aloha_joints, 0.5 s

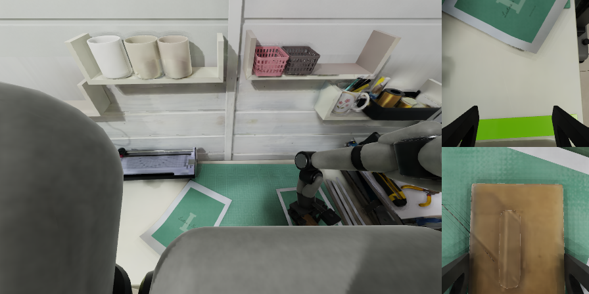R joints -51 32 -89 -64 -84 -73 -18, 288 -266 18, -48 -22 -85, -41 91 0, 73. L joints -55 99 -74 -85 29 -42 -72, 298 428 270, -2 -54 -84, -100 2 1, 60. Torso joints 703. Base. Camera 62 60 656, 70 -1 -71, -1 -100 0
[-0.954, 1.734, -1.290, -1.486, 0.514, -0.727, -1.249, 0.66, -0.890, 0.559, -1.552, -1.111, -1.467, -1.267, -0.320, 0.81, 0.703, 0.000, 0.000, 0.000]

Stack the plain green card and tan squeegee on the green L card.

[-0.954, 1.734, -1.290, -1.486, 0.514, -0.727, -1.249, 0.67, -1.001, 0.608, -1.621, -1.175, -1.104, -1.216, -0.513, 0.36, 0.703, 0.000, 0.000, 0.000]
